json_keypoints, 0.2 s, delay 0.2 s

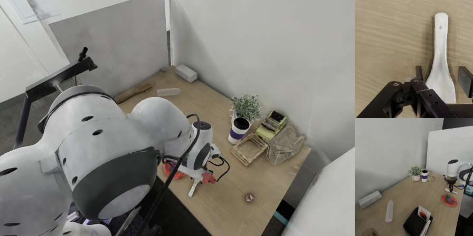R 480 -117 35, -18 -19 -96, -27 95 -14, 50. Camera 212 -241 868, 45 43 -78, 70 -72 0
{"arm": {"points": [501.4, -93.6, 150.6, 489.1, -150.1, 39.9, 470.2, -83.6, 30.0]}}

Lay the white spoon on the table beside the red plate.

{"arm": {"points": [500.8, -85.8, 228.0, 492.7, -160.5, 120.0, 462.7, -57.9, 105.2]}}
